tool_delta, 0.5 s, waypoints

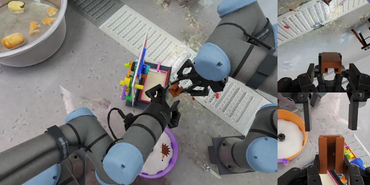R 158 559 226, -65 75 -13, -58 -38 72, 37. L 127 529 185, 49 53 69, -58 -38 72, 58. Camera 973, 3 94 34, 100 -3 0

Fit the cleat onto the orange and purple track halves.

R500500500500500500463 L500500526500500500499
